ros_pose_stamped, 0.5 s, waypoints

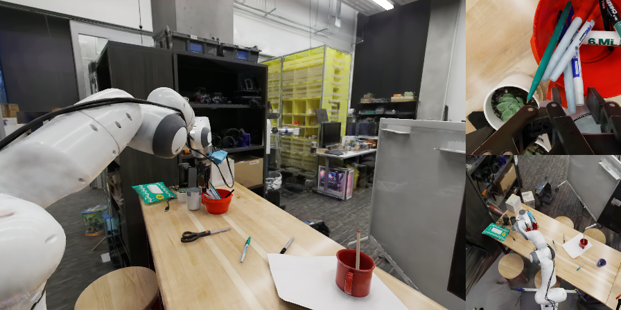R 753 266 96, 9 1 -100, -92 -39 -8, 34. Camera -38 -409 460, 82 54 -19, 55 -84 0
pose: {position: {x: 0.7534, y: 0.2664, z: 0.0958}, orientation: {x: -0.834, y: 0.551, z: -0.033, w: 0.029}}
gripper: {position: 0.0338}

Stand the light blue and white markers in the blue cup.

pose: {position: {x: 0.7508, y: 0.2665, z: 0.0968}, orientation: {x: -0.833, y: 0.551, z: -0.032, w: 0.029}}
gripper: {position: 0.0000}
